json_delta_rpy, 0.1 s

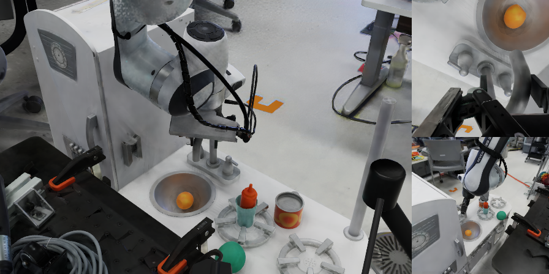R 648 165 137, 20 21 -96, -61 79 5, 52. Camera 20 -437 809, 58 55 -60, 69 -72 0

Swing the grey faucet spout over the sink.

{"arm": {"position": {"x": 7.8, "y": -6.7, "z": 0.3}, "rotation": {"roll": -0.4, "pitch": -0.5, "yaw": 4.0}, "grip": 0.59}}
